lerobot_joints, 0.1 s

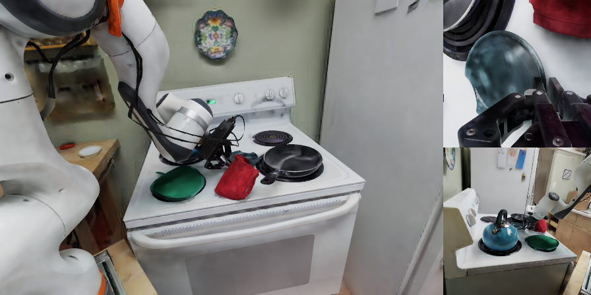R joints -45 5 60 -141 -84 159 2, 536 146 24, 57 -16 -81, -82 -2 -57, 13. Camera 73 -405 443, 56 71 -43, 76 -65 -9
{"j1.pos": -44.9, "j2.pos": 5.5, "j3.pos": 60.5, "j4.pos": -140.6, "j5.pos": -83.6, "j6.pos": 158.8, "j7.pos": 2.4, "grip.pos": 15}

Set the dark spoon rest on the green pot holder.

{"j1.pos": -44.3, "j2.pos": 7.8, "j3.pos": 60.4, "j4.pos": -139.5, "j5.pos": -84.9, "j6.pos": 157.2, "j7.pos": 3.6, "grip.pos": 0}
